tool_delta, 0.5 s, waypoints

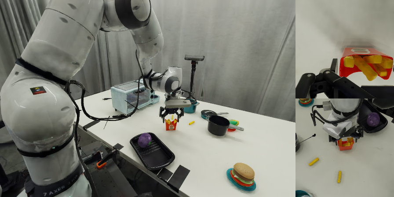R 140 457 739, -1 100 -1, -100 -1 -9, 88. Camera 513, 0 37 93, 100 1 0

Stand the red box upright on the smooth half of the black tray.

R498498502501499501447
